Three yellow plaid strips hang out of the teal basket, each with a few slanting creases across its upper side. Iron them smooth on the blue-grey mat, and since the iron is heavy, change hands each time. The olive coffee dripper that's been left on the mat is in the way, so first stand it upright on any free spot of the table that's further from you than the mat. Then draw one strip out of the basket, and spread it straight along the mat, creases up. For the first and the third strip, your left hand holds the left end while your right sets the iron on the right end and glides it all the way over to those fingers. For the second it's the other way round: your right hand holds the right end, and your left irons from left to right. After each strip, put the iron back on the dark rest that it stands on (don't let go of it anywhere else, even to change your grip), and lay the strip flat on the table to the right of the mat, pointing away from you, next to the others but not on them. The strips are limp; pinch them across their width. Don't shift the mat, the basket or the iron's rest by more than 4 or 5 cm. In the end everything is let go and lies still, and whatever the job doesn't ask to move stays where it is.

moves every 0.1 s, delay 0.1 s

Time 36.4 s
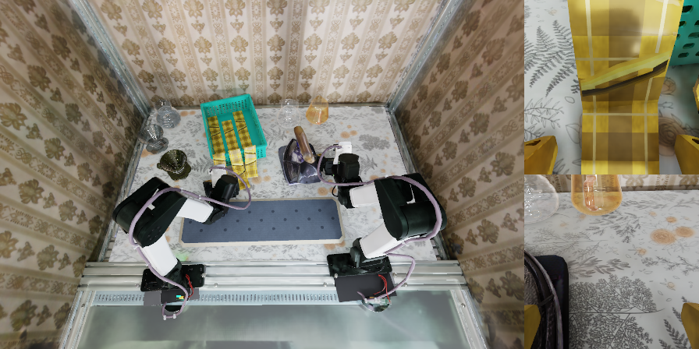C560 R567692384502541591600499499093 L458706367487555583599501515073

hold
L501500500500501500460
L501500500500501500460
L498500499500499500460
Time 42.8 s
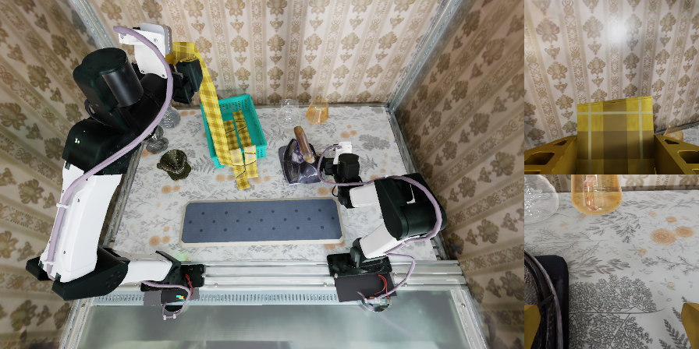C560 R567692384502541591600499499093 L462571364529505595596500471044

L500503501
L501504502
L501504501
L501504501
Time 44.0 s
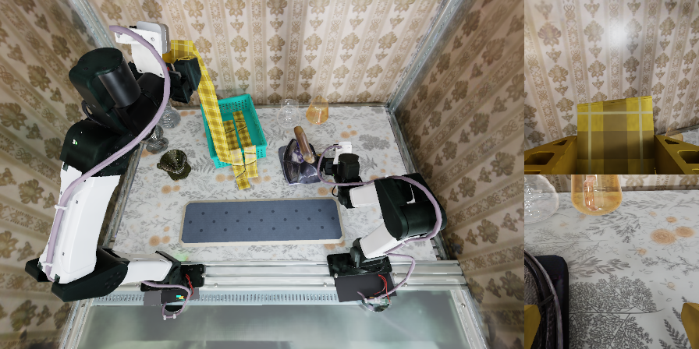C560 R567692384502541591600499499093 L461570364529505596596500471044

L501504501
L501504501
L500503501
L500503501
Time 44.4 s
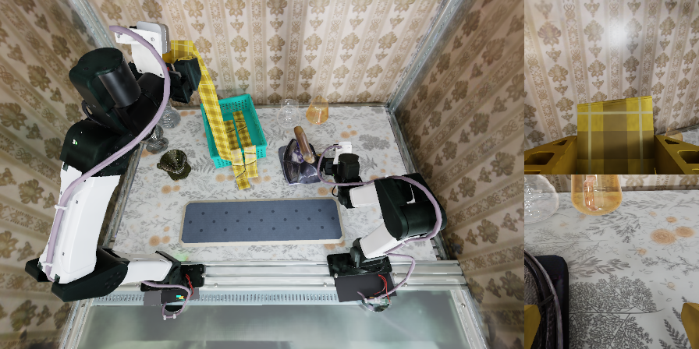C560 R567692384502541591600499499093 L461571364529505596596500471044

L500503501
L501502501
hold
hold
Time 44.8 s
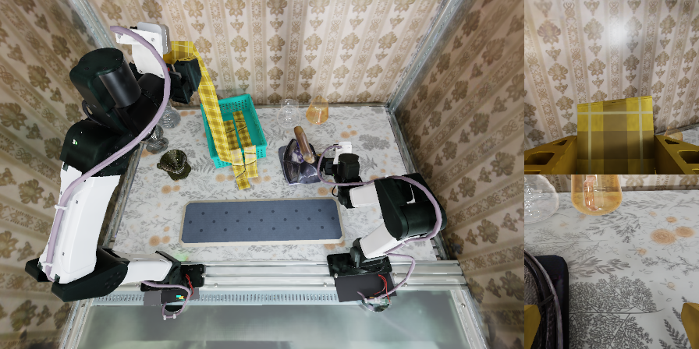C560 R567692384502541591600499499093 L461571364529506595596500471044

hold
R500491495 L503501500
R501482491 L505501499500501500490
R505472482498500500500 L509502497500503500490
R509468475496501500500 L513502495500505500490
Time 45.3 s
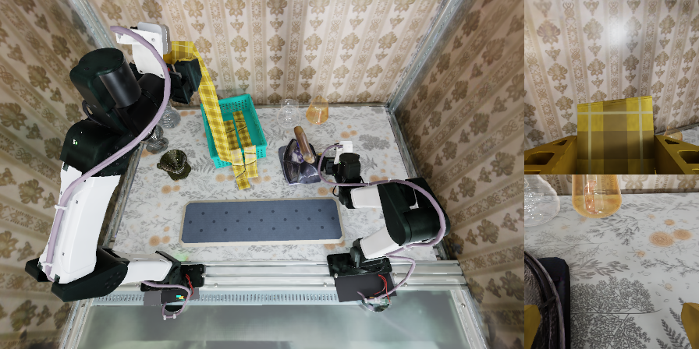C560 R567687383502539592600499499093 L462571364530506595595500470044

R511473469492501500500 L516501493501506500490
R518489464485501500500 L520499489501508500490
R524500462480501500500 L524498487502510499490
R526506459477501500500 L526495484503511499490
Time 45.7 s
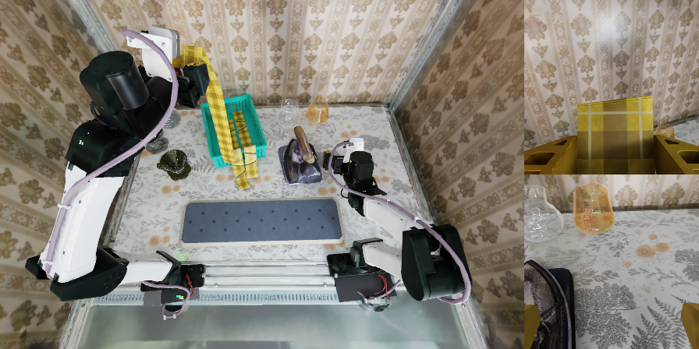C560 R573676374504542591600500496093 L468573362536508593593500464044

R516510468481499500500 L518495488503508499490
R514513467480498500493 L521491485504510498490
R517514464479497501493 L525490482504511497490
R524508460479498501500 L533490478504514497490
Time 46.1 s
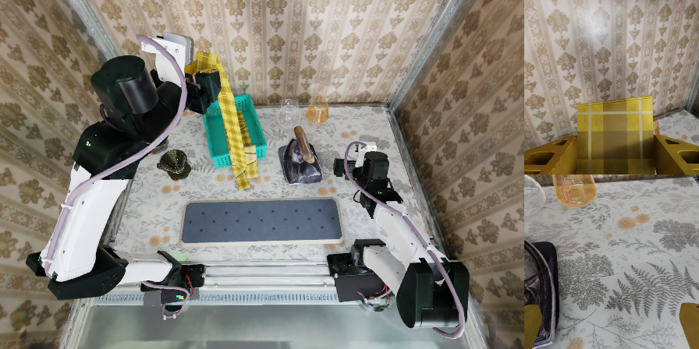C560 R580678364506558582600500493087 L475575359544510589590500455044

R515503469485497501500 L525489482505511496490
R511504468484496501500 L526489483505512496490
R513507464482495502500 L531489482505513496490
R521504459480497502500 L538487477505517495490
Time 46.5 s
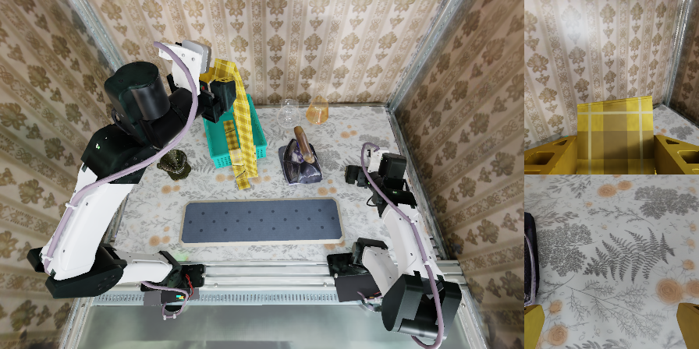C560 R588678355507569572600500490087 L484576354555509583583500445044

R512501468485496501500 L530488482505513495490
R507502467485494502493 L532491485504513496490
R509505464483494503493 L537495486503514497490
R518504459481497503500 L545495483503516496490
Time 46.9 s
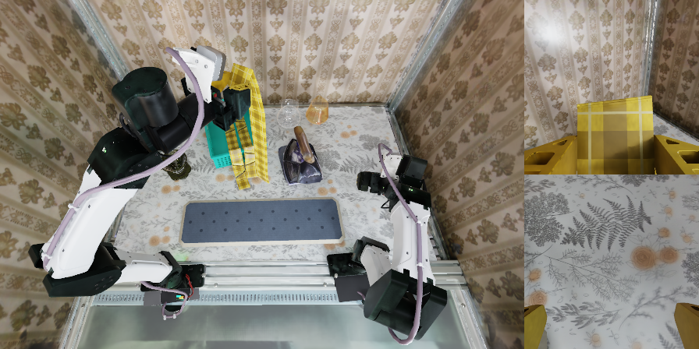C560 R596678346508578562599499488081 L493574348566507575575499434044

R509503469485495503500 L537496489503513497490
R506505468484494504500 L537496489503513496490
R508506464483494505500 L539495488503513496490
R516503459481496505500 L547496485503516496490
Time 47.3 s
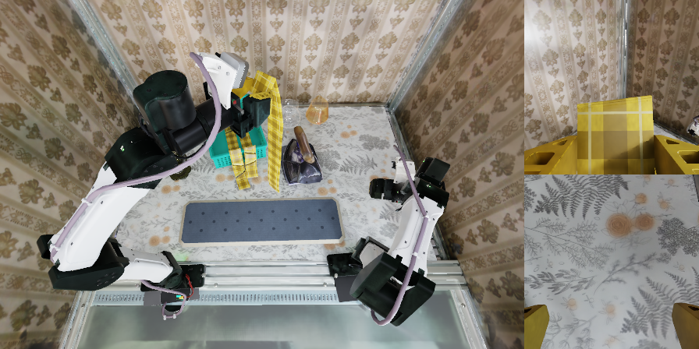C560 R604679337508587549599499486081 L504576344575506565566499425044

R508501469486495505500 L538497489503512496490
R505502469485494505493 L537495490503512496490
R507503465484495506493 L538491489504512495490
R515502459482497505500 L546492486504515494490
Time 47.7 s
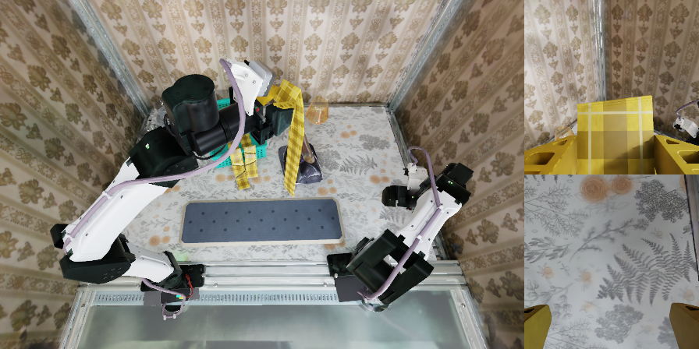C560 R611679328506592538599499486075 L516579341583507556556499417044

R509501467485497504500 L537491489504512494490
R501501473487495504500 L536490489504512494490
R498501476488495505500 L536486489505512493490
R501501475488497505500 L544487487505513493490
